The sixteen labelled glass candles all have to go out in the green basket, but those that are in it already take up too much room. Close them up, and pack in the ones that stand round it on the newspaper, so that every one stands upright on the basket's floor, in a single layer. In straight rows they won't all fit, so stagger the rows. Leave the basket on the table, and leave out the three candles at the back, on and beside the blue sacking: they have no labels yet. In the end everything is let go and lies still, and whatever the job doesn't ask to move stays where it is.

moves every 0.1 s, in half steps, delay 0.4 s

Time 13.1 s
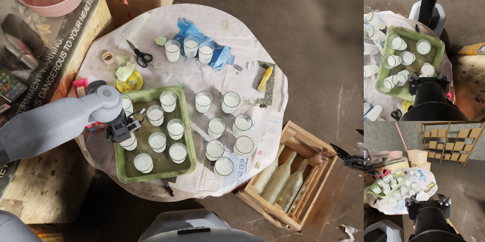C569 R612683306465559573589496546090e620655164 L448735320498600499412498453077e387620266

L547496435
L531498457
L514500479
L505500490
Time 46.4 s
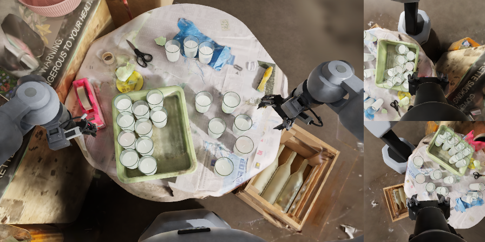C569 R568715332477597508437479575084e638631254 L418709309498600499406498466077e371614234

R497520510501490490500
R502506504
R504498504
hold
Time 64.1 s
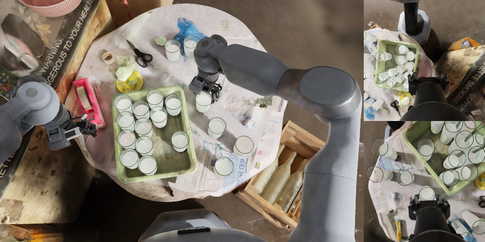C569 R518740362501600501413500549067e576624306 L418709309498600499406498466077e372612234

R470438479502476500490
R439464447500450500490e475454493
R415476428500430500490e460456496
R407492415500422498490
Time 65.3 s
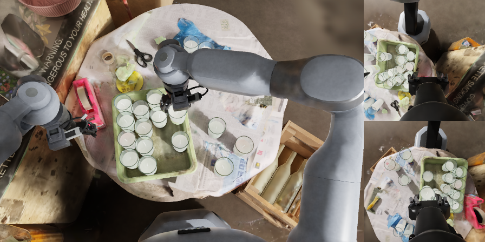C569 R491718338500600502403500474067e567607304 L418709309498600499406498466077e372612234

R502496504
R502498504
R502498504
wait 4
R500522498
R500544496
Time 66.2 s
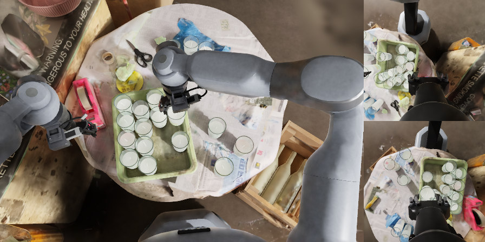C569 R490718338500600502404500473067e568610305 L418709309498600499406498466077e372612234

R501574490
R501590492e496570516
R501586492e498572514
R499576492
R496552498
R498538496
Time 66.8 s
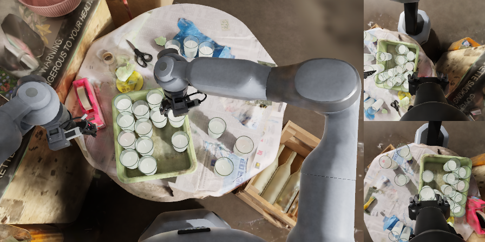C569 R490728338500600503404500473067e567615306 L418709309498600499406498466077e372612234

R498522496
R500516496e506526501
R500510496498500500514e508528501
R501508494498500500511
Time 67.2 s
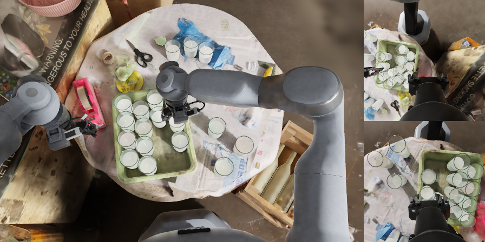C569 R490741338499600502404500473067e567625308 L418709309498600499406498466077e372612234

R500504498500500500509
R498506496
R499506494
R499506494
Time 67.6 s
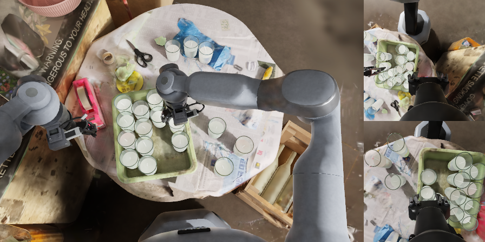C569 R490743338500600502404500473068e567629308 L418709309498600499406498466077e372612234

R500504496
R500504496
hold
hold
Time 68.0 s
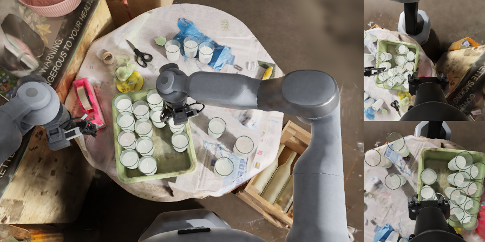C569 R490743338500600502404500473077e567629308 L418709309498600499406498466077e372612234

hold
hold
R500474500
R500448500
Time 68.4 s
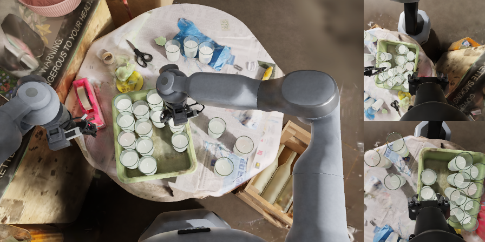C569 R490743338500600502404500473077e568629308 L418709309498600499406498466077e372612234

R512452503500504500500
R526474503500506500500
R561486497500512500505
R585482493502516500505
R608488490500520500505
R612494486500520500500
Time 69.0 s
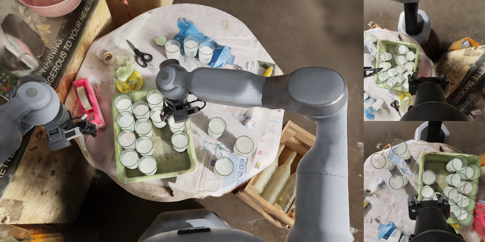C569 R492737337500600501403500474077e571625307 L418709309498600499406498466077e372612234

R608504488500520500500
R596508488500518500500
R569510491500512500500
R545506495500508500500
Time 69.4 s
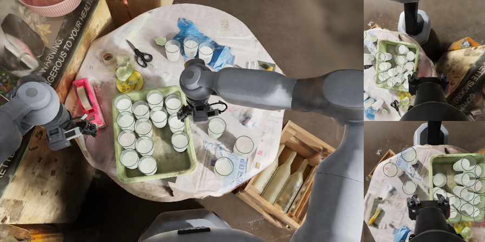C569 R510735336500600502401500487082e586622303 L418709309498600499406498466077e372612234

R518502498
R506498501
hold
hold
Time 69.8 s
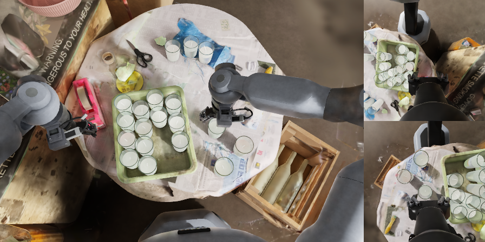C569 R528737334500600501400500498082e600622297 L418709309498600499406498466077e372612234

R500496504
R500496504
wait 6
R500514500
R500528498
R500538496
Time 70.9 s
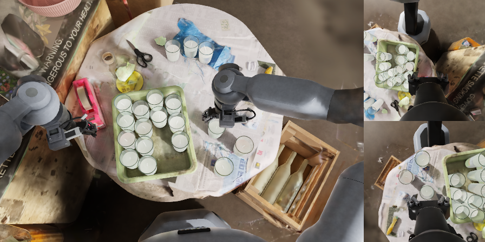C569 R529737334500600502400500499082e601622296 L418709309498600499406498466077e372612234

R500538496
R500526498500500500470
R502518496500500500470
R502508498500500500479
R500504496498500500484
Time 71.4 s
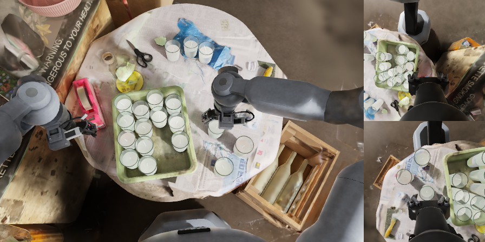C569 R529741334500600502400500499082e601624296 L418709309498600499406498466077e372612234

R500490496498500500484
R502476496500500500484
R500442500
R498418502
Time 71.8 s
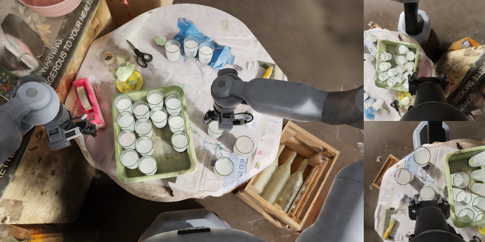C569 R529743335500600502400500499070e600625297 L418709309498600499406498466077e372612234

R493406505
R498406504
R482426500
R468446501502496500490e474452503
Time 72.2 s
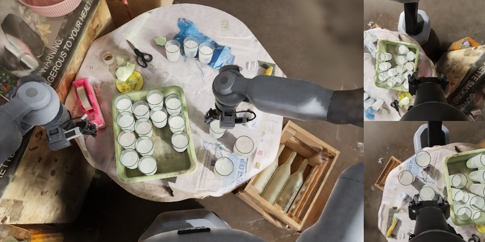C569 R530736334500600501400500500070e602622295 L418709309498600499406498466077e372612234

R435470491500492500490e444456520
R413480491500490500490
R391490486500490500490
R383492487502490500490
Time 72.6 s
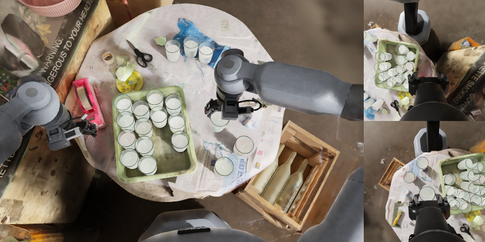C569 R529721334500600502400500500070e603614293 L418709309498600499406498466077e372612234

R377500483500488500490e390488530
R377504485500488500490e387492526
R388508490502490500490
R398510491502492500490
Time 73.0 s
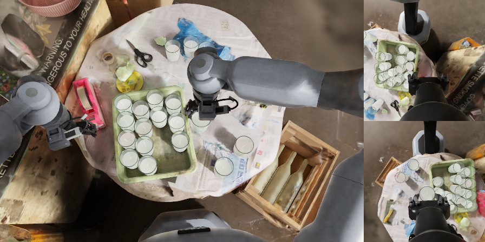C569 R509716331500600501400500493070e587608299 L418709309498600499406498466077e372612234

R429512490500494500490
R450508495
R478504502
R490502499
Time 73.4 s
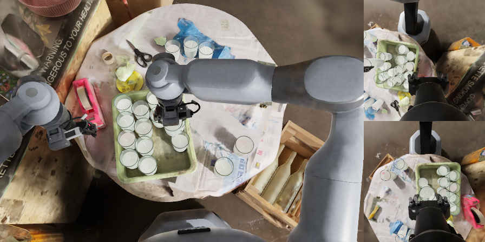C569 R485717328500600502401500484070e567607304 L418709309498600499406498466077e372612234

hold
hold
hold
R500524500
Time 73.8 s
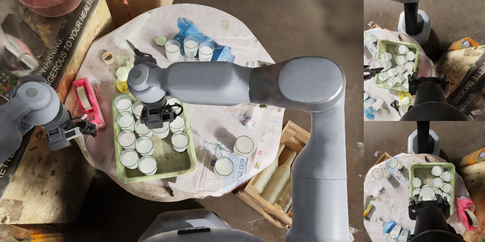C569 R476718327500600502402500482070e558609305 L418709309498600499406498466077e372612234

R502546500
R504572498
R502586498
R502582496e499572512
R502572498e503574510
R498550498
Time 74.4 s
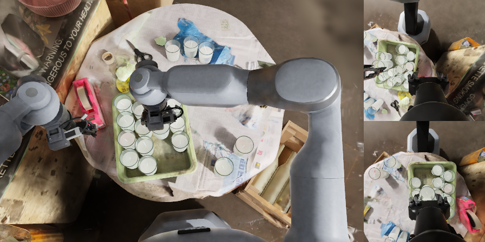C569 R476724327499600502402500482070e557613306 L418709309498600499406498466077e372612234

R498534500
R500520502
R500514498e508530501
R500508500500498500514e512532501
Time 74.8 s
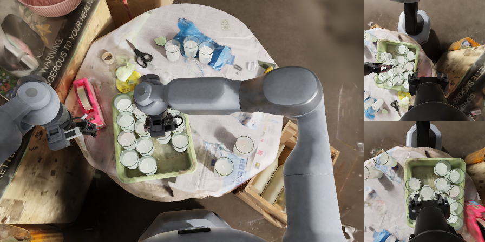C569 R477739327500600502402500482070e556625308 L418709309498600499406498466077e372612234

R500510498498500502508
R502508496498500500506
hold
hold
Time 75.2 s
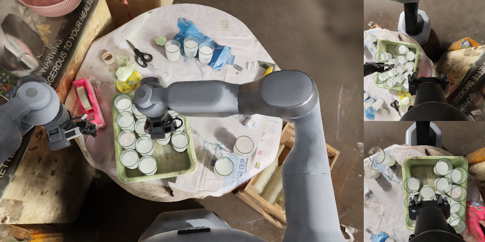C569 R476742327500600502402500482070e557629308 L418709309498600499406498466077e372612234

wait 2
R500476500
R500450500
R512450501502502502500
R528468499502504500500
R563472491500510500500
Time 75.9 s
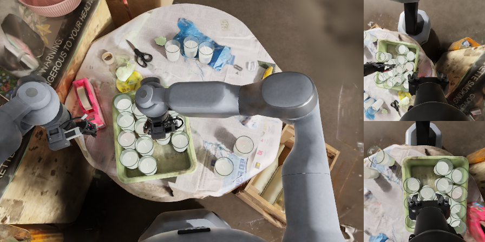C569 R476743326500600501402500482078e558630308 L418709309498600499406498466077e372612234

R586464485500516500500
R610462484500520500500
R617466478500518500500
R623478477500520498506e605450459
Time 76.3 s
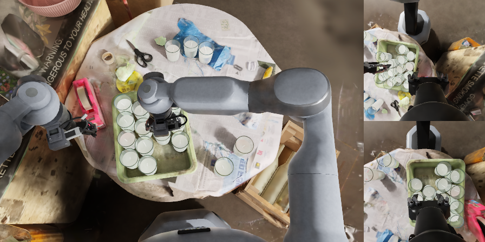C569 R481735326500600501401500485078e564626308 L418709309498600499406498466077e372612234

R621486477500520498506e598452452
R623496479500520498505
R623506479500520500500
R621518477500520500500
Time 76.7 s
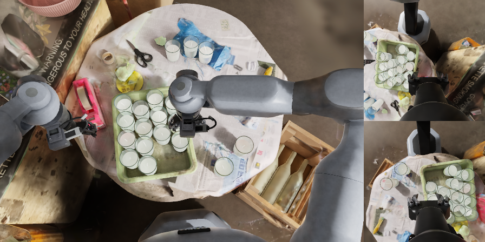C569 R503728324500600502400500499078e585620303 L418709309498600499406498466077e372612234

R621526477500522500500
R609534478500520500500
R601538481500518500500e565508441
R570530485498512500500e541506458
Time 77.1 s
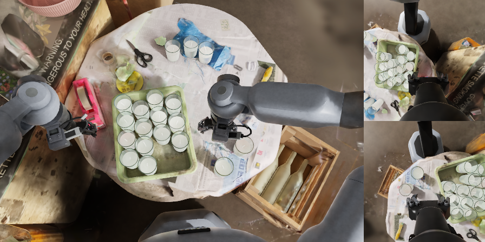C569 R528728320500600502401500514083e605615292 L418709309498600499406498466077e372612234

R549520489498508500500
R521510496
R509506495
hold
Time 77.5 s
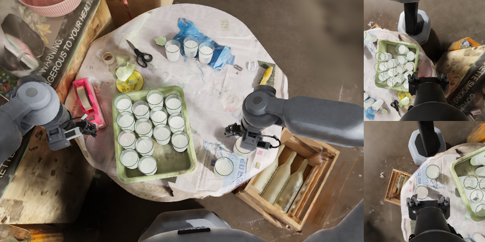C569 R548734317500600502403500526083e620617280 L418709309498600499406498466077e372612234

hold
R500514498
R500528500
R502536498
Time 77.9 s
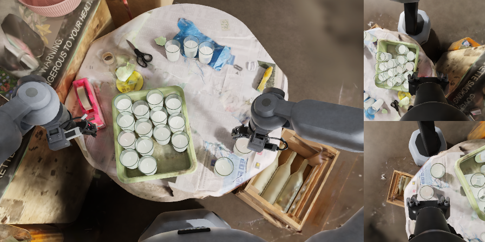C569 R554737316500600501404500529083e623619276 L418709309498600499406498466077e372612234

R502534500
R502524498500500498469
R502514500500500498469
R500504500500500500478
R502500500500500500487
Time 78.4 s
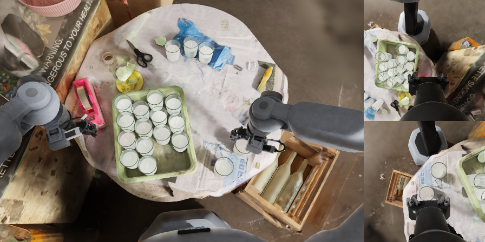C569 R554741316500600501404499529083e623620278 L418709309498600499406498466077e372612234

R502484500500500500487
R502470500500502500487
R498440504
R497418506
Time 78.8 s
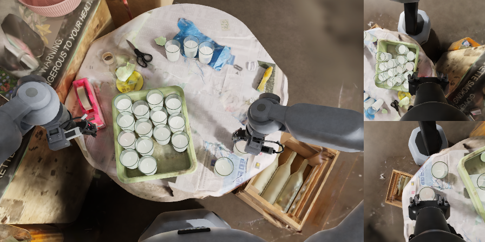C569 R554744316501600502404500529066e622621279 L418709309498600499406498466077e372612234

R495404510
R495402508
R479422504
R464444498
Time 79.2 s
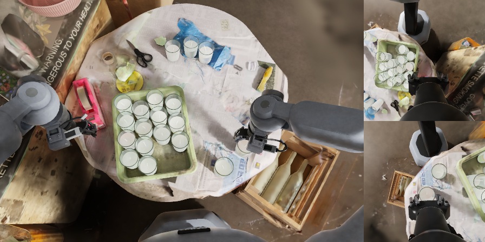C569 R555736315501600500404501530066e623618276 L418709309498600499406498466077e372612234

R429466486e454454537
R401478481e429448559
R382486473
R370490470
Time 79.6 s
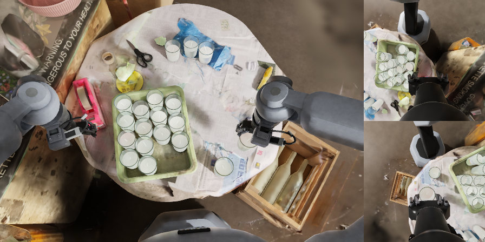C569 R552720315501600501405501530066e624612273 L418709309498600499406498466077e372612234

R363496469
R362502471
R374506474e379488555
R384510475e385492544
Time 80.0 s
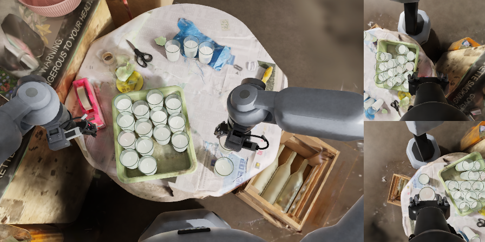C569 R532716310501600501405501530066e610605284 L418709309498600499406498466077e372612234

R421508487
R445504492
R474502497
R490498499
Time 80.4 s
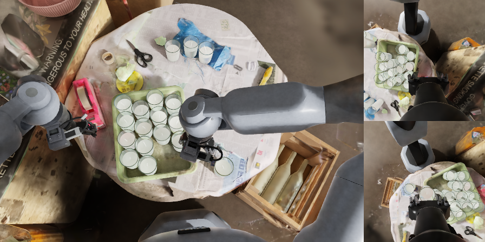C569 R505717303501600501404500530066e587603297 L418709309498600499406498466077e372612234

hold
hold
R500520500
R500544496
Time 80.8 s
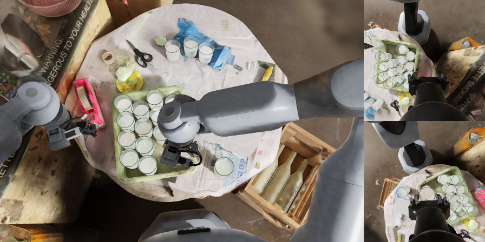C569 R496718302501600502404500529066e576603301 L418709309498600499406498466077e372612234

R505572494
R502584496
R502580498
R502570500e492560515
R502550502e501552510
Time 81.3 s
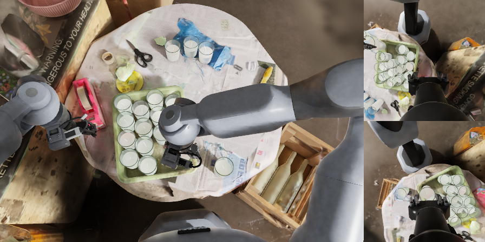C569 R496724301500600502404500529066e575607302 L418709309498600499406498466077e372612234

R500536498
R500518502
R500512502
R500506502500500500514
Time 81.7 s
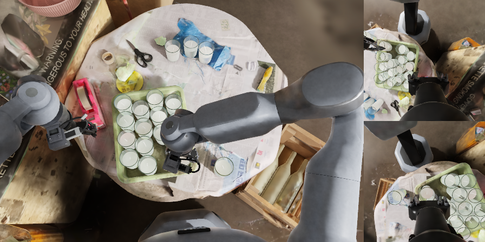C569 R496739301501600502404500529066e572616305 L418709309498600499406498466077e372612234

R500504502500500500511e508518501
R500504502500498500509e508518501
hold
hold
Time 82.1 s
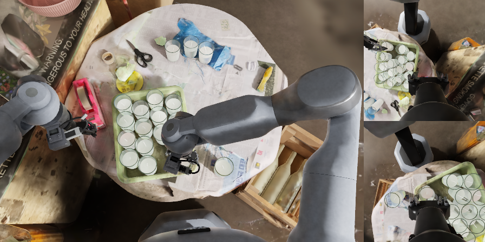C569 R496743301501600501404500530067e572620306 L418709309498600499406498466077e372612234

hold
hold
R500474500
R500448500
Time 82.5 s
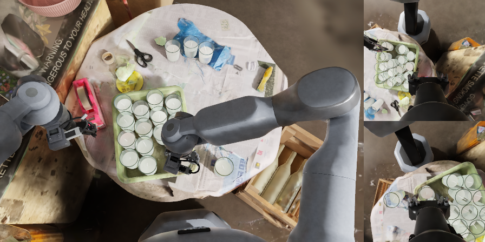C569 R496743301501600501404500529077e574622306 L418709309498600499406498466077e372612234

R510454499
R526478497
R562488489500500500505
R584486485502500500505
R605490481500500500505
R613496476e608492449
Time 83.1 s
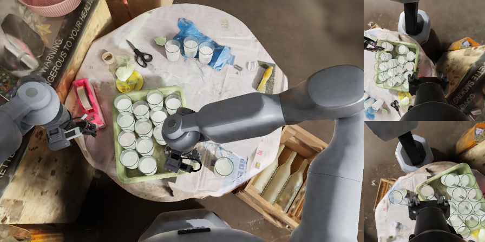C569 R497737301500600501404500529077e576618305 L418709309498600499406498466077e372612234

R607506477e600500446
R597512476
R568512483
R545510489
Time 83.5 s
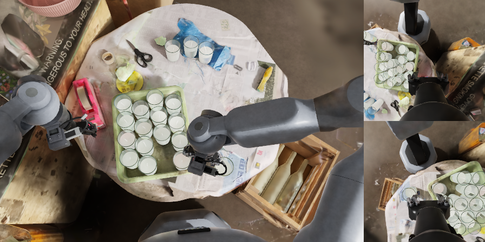C569 R515734299500600502404499529082e593615298 L418709309498600499406498466077e372612234

R519504494
R506500497
hold
hold
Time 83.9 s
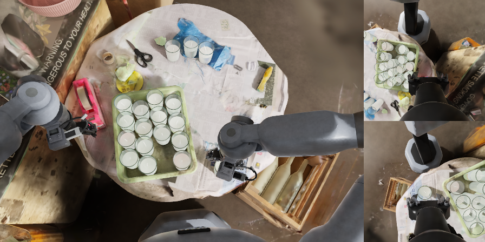C569 R532736296500600501405500530082e609615289 L418709309498600499406498466077e372612234

hold
R500514502
R500528502
R502536498
R502536498
R502524498500500498470
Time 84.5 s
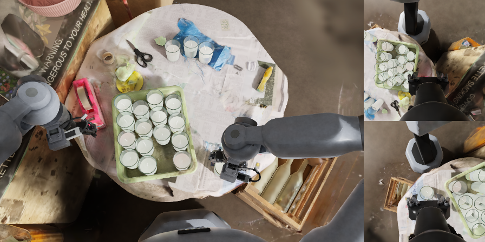C569 R534737295500600501404500529082e611615288 L418709309498600499406498466077e372612234

R502514498500500498470
R500504498500500500478
R500502498498500500484
R500486498498500500484
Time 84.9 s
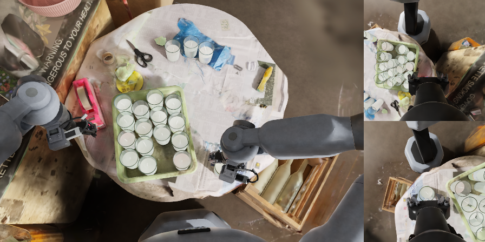C569 R534743296500600502404500529078e609618290 L418709309498600499406498466077e372612234

R500472498500500500484
R498442502
R496420502
R493406505
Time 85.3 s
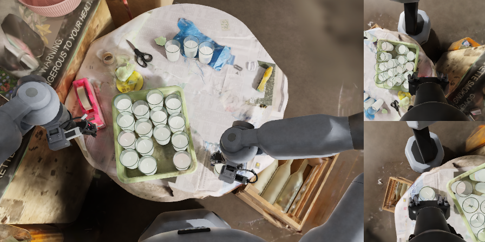C569 R534743295501600501404500529069e609617290 L418709309498600499406498466077e372612234

R496406504
R481426508502496502490
R464446512502492502490
R434466519500484500490
